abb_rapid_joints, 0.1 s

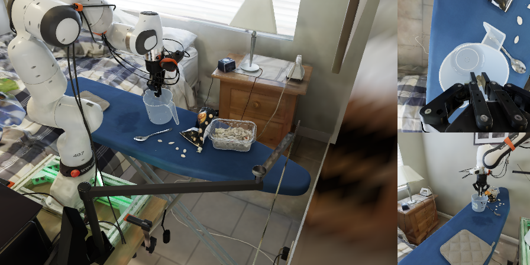R joints 8 -18 -22 -147 -10 131 -99, 415 -105 132, 1 -2 -100, -100 -7 -1, 15. Camera -690 -792 914, 72 32 -61, 41 -91 0
MoveAbsJ [8.3,-17.9,-21.7,-146.8,-10.3,131.2,-99.4], vmax, fine, tool0;
g_MoveTo 15.1;

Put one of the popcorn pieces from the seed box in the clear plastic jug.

MoveAbsJ [9.0,-10.5,-22.8,-149.4,-7.0,140.5,-100.2], vmax, fine, tool0;
g_MoveTo 0.4;
